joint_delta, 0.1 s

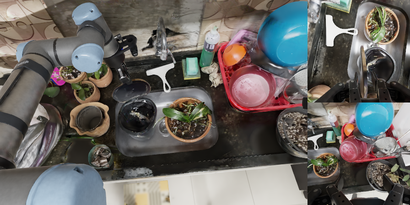R joints -73 -54 -113 -78 81 15, 373 -373 414, 45 -3 -89, 0 -100 3, 87. L joints -84 -106 -91 -80 78 77, 576 170 199, -10 -21 -97, -94 -30 16, 34. Camera 154 6 895, 41 7 -91, 3 -100 -7

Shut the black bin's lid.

R500500500500500500501 L500497468536499494501
